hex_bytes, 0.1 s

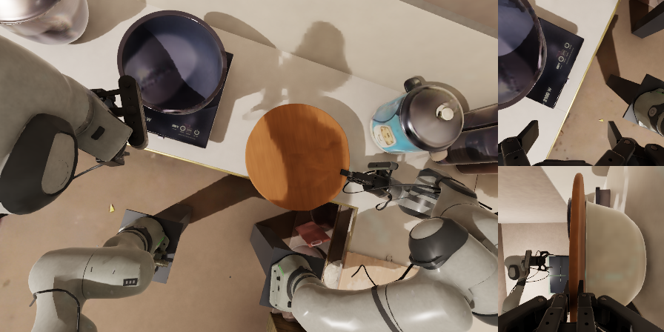R 453 796 23, -94 -5 33, -5 100 1, 11. L -230 550 101, 0 100 0, 16 0 -99, 88. Camera 932, 12 99 6, 99 -12 0

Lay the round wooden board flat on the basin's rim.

8017F67FE800800800FFE800800800800800800001
